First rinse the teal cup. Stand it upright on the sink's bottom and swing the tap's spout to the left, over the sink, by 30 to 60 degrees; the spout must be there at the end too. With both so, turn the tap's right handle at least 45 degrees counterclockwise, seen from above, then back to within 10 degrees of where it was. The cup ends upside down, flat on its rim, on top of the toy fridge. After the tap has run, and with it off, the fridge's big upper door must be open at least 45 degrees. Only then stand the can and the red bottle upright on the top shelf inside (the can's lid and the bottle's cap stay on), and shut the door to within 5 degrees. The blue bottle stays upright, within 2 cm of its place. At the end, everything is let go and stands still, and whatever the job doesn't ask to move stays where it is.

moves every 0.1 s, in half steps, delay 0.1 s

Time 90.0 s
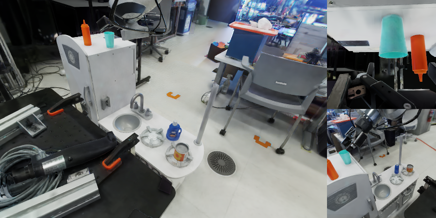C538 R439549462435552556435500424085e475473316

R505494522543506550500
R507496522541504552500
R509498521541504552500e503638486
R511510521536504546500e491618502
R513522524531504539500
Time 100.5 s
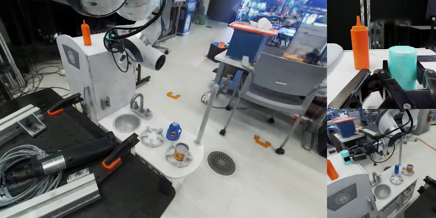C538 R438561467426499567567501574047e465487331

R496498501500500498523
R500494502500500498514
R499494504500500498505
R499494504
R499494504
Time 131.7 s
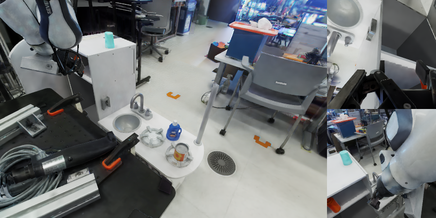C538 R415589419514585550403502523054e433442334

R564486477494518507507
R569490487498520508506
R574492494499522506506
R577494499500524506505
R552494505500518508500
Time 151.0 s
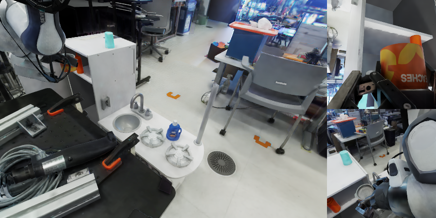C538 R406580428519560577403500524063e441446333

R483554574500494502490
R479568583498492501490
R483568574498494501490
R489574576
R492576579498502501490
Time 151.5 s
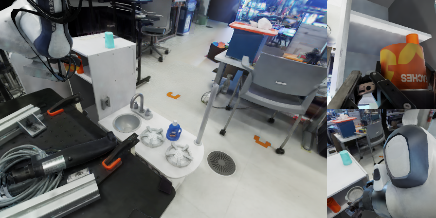C538 R404585439517560579402501520063e440453338

R494562563
R508562558498514501490
R522562553498526501490e474566537
R543562548498540501490e470566536
R551558544498548500490
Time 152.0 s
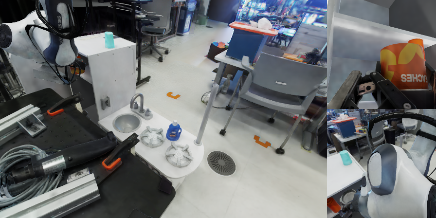C538 R405594449521560577403500526063e439465344

R542548531498540500490
R537544524498536500490
R539542518498532500490
R541540517498530500490
R538538514496526499490
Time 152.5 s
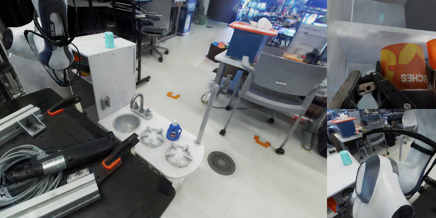C538 R411599455536560572411499545063e435471348

R527532509496520499490
R521530507496516499490
R519528507497512497490
R518528509497510497490
R520530509497510497490
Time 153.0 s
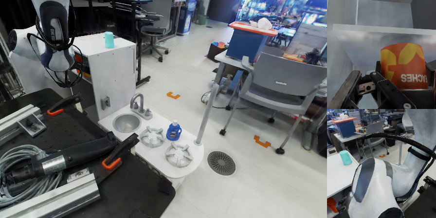C538 R415602458540560570414498551063e434475349

R519530507496510499490
R516528504496510499490
R512524501494508499490
R509522498494508499490
R507520496494508499490
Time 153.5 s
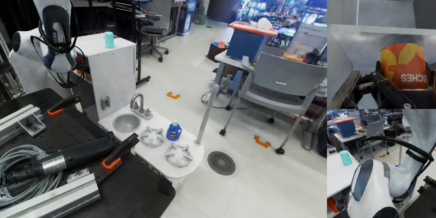C538 R416603459541559569415499552063e434478350

R507518496496506499490
R508518494496506499490
R507516496496506499490
R507512498
R504506499
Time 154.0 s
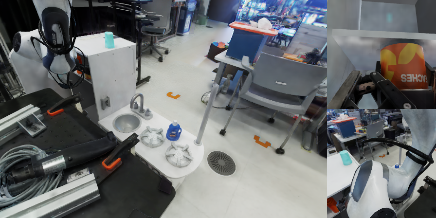C538 R417605459543561567416500554063e434479350

hold
hold
hold
hold
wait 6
R500498500500500500514
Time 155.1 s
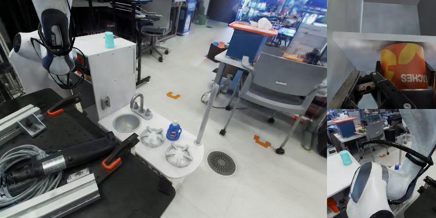C538 R417606459544561566416500555063e434480350

R500496500500500500514
R500498500500500500514
R498498500500500500507
R498498500
R498498500
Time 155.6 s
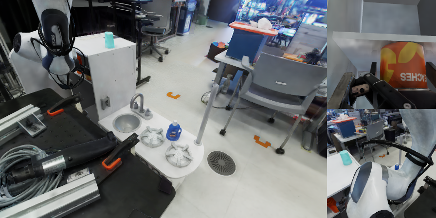C538 R417606459544561566416500555077e434480350

R498498500
R498498500
R500498500
R500498500
hold
R498498493498500501500
R493498488495500503500
R483496471487500509500
R472496456480498515500
R460492436470496521500
R456490423464496526500
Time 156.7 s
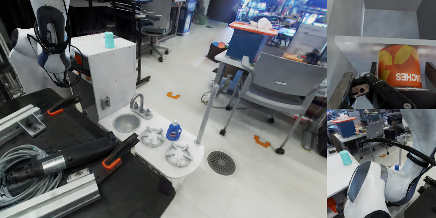C538 R414606456542566562417501556077e434478350

R454480422463492532500
R453474426464486534500
R451466434468482537500
R451462440471478540500
R450458444473478541495
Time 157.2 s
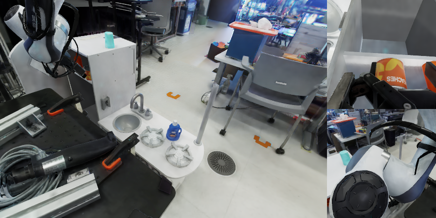C538 R404603446525585546414497551077e440472346

R449456448473476541495
R450446452479478542495
R451436459485478544500
R457418466493482544500
R462406472499484543500
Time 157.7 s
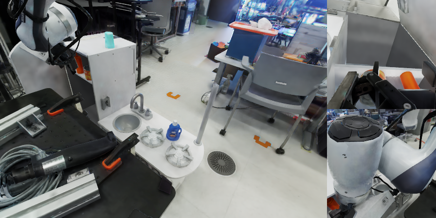C538 R394595439496594533411482541070e450468340

R470386480508486543505
R473372485513488545505
R477360492519490546507e566472426
R479352495523492547500e567480424
R467372494523488541500
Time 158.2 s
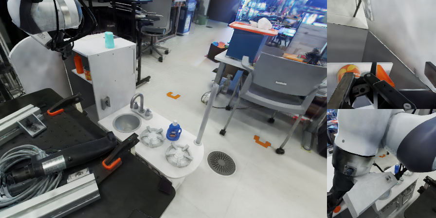C538 R387574438467587536417455532078e461466330

R451394492522484535500
R429440488521476524500
R412476490518472519500
R415498495515474514500
R431514497508480510500
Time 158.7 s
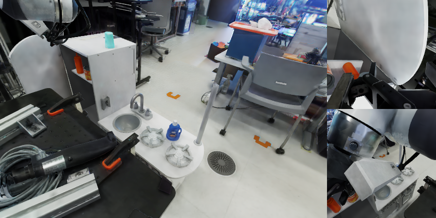C538 R377560436450578539420441516079e467467324

R450520502504484507500
R467522506503488503500
R485518511501494502500e494526515
R497520514500498500500
R503520513499500498500
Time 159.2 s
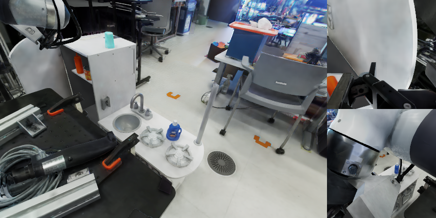C538 R367564432445576534421439507079e466473327

R507522512
R507522512497500497500
R508522510
R508520510497500497500
R507520512
